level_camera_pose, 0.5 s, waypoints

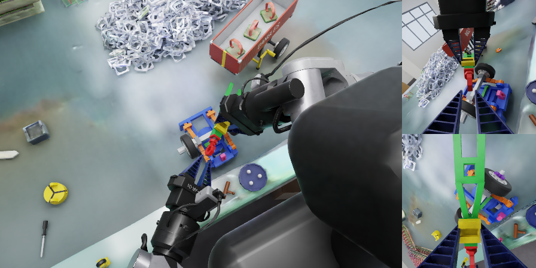R 55 741 306, -45 87 21, 78 49 -39, 33. L 10 736 207, 36 17 92, 75 52 -40, 23. Camera 918, 0 94 35, 100 0 0
R514685326455587521578549461033 L502684302536517592575552460023

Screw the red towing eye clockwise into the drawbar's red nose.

R514685326455587521578549461000 L505685309537517591576550460022
